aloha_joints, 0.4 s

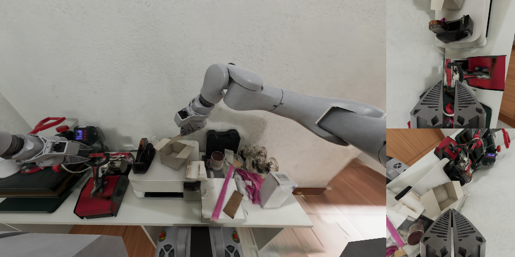R joints 4 -37 -70 -131 -17 -48 78, 357 84 369, 39 40 -83, 63 54 56, 1. L joints 142 55 -74 -129 10 9 -56, 268 527 313, 64 5 -77, -77 -5 -64, 36. Base. Camera -115 25 703, 84 2 -54, 1 -100 -1
[2.477, 0.953, -1.294, -2.256, 0.174, 0.159, -0.980, 0.30, 0.078, -0.645, -1.223, -2.288, -0.304, -0.832, 1.357, 0.01, 0.000, 0.000, 0.000]

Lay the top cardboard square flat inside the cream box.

[2.477, 0.953, -1.294, -2.256, 0.174, 0.159, -0.980, 0.31, 0.299, -0.506, -1.378, -2.167, -0.160, -0.944, 1.351, 0.00, 0.000, 0.000, 0.000]
